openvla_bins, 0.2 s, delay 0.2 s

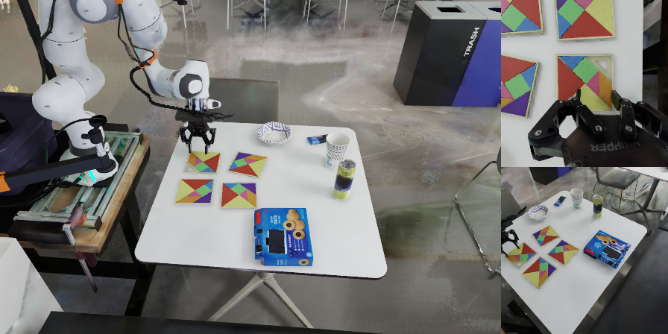R -205 -62 1425, -3 93 38, -99 -7 9, 61. Camera 920, 0 -76 -65

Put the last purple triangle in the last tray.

124 105 154 141 144 136 176
